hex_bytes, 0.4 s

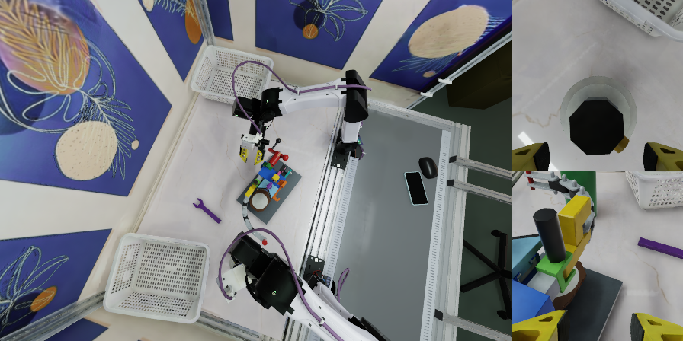R -24 654 189, -22 39 -89, -97 2 25, 31. L -48 631 -162, -43 87 -24, -49 0 87, 51. Camera 847, -1 97 23, 100 1 0

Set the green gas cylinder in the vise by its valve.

800800800800800800A828067FA8888197FB7F7774
